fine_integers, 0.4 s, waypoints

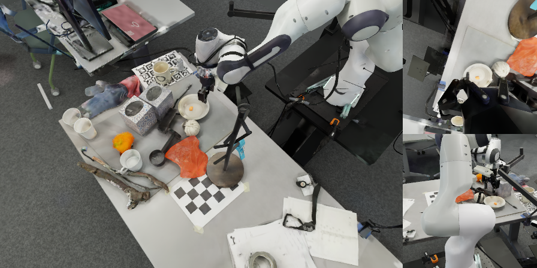R 527 -390 166, 0 2 -100, 94 34 0, 69. Camera 1023 101 1128, -31 -34 -89, -73 68 0
52653,-39006,16597,-18012,-25526,-280,6892

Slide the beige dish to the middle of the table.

56102,-45364,10215,-19639,-24451,-28,6763
